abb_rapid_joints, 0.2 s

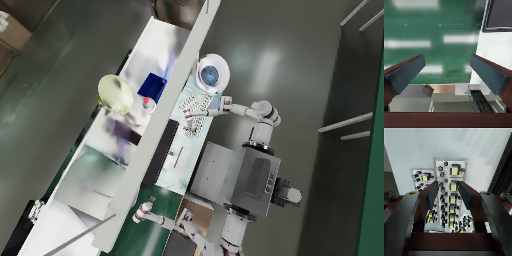R joints 134 -74 -122 -91 38 120 -58, 416 -229 50, -1 0 -100, 100 9 -1, 41. L joints -112 -87 102 -112 -12 134 -18, 466 397 130, -2 -2 -100, 0 -100 2, 78. Camera 292 60 1418, 8 -23 -97, -93 -36 0
T_ROB_R: MoveAbsJ [133.8,-74.4,-122.1,-90.9,38.3,120.0,-58.5], vmax, fine, tool0;
T_ROB_R: g_MoveTo 40.8;
T_ROB_L: MoveAbsJ [-112.5,-87.0,101.8,-112.2,-11.8,134.0,-17.8], vmax, fine, tool0;
T_ROB_L: g_MoveTo 78.2;

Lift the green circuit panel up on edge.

T_ROB_R: MoveAbsJ [135.4,-77.7,-117.9,-91.3,38.2,123.3,-51.0], vmax, fine, tool0;
T_ROB_R: g_MoveTo 0.0;
T_ROB_L: MoveAbsJ [-112.6,-87.1,101.9,-112.2,-11.9,134.0,-17.9], vmax, fine, tool0;
